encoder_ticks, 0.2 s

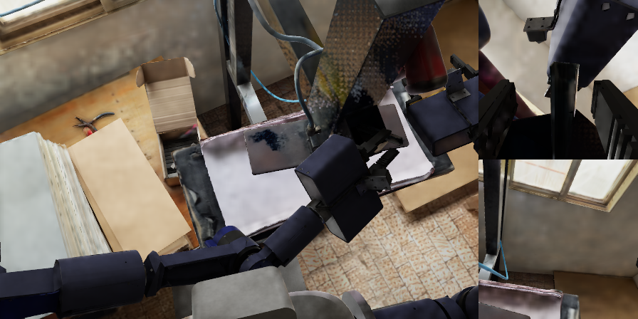R joints -2 38 92 -144 74 126 31, 414 -411 676, 93 1 -36, 13 -94 31, 82. L joints -74 107 14 -102 -21 44 -97, 290 -274 704, 51 -86 1, -60 -37 -71, 35. Camera 122 -1 1273, 32 -7 -94, -21 -98 0
2028,2485,3098,409,2888,3485,2406,82,1202,3269,2212,888,1812,2545,949,35

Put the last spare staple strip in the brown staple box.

2028,2485,3098,409,2888,3485,2406,82,1210,3287,2220,922,1815,2530,950,32
